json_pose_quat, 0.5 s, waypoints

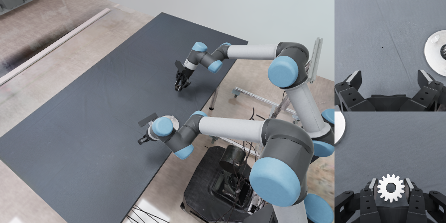R 825 -117 96, 23 37 -90, 84 -54 -1, 40. L 747 301 132, 42 -15 -90, -35 -94 0, 85. Camera 368 709 1081, 33 -50 -80, -84 -55 0
{"right": {"position": [0.825, -0.117, 0.096], "rotation": [0.111, -0.856, -0.466, -0.195], "gripper": 0.040}, "left": {"position": [0.747, 0.301, 0.132], "rotation": [0.038, 0.958, -0.172, 0.225], "gripper": 0.085}}

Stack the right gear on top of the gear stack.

{"right": {"position": [0.825, -0.116, 0.106], "rotation": [0.109, -0.855, -0.467, -0.199], "gripper": 0.000}}
